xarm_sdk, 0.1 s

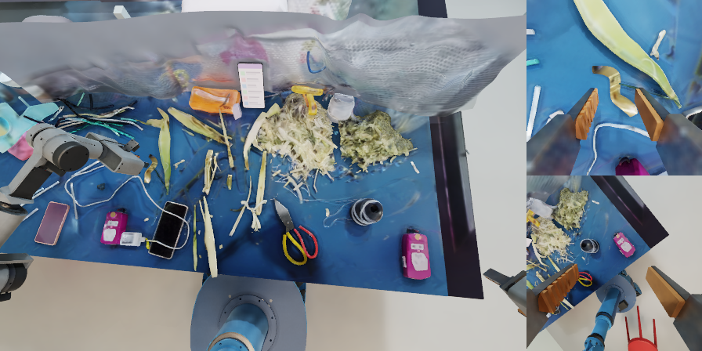R 299 -495 340, 32 1 -95, -66 -72 -23, 68. L 567 322 74, 17 -11 -98, -52 -85 0, 36. Camera 339 -148 800, 27 10 -96, 8 -99 -9
right.set_servo_cartesian([299.5, -495.3, 340.4, -166.5, -12.8, -45.5])
right.set_gripper_position(850)
left.set_servo_cartesian([567.1, 321.7, 74.2, 180.0, -11.7, -31.5])
left.set_gripper_position(444)

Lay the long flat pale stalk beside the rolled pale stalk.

left.set_servo_cartesian([566.6, 321.9, 42.2, 180.1, -11.7, -31.9])
left.set_gripper_position(362)
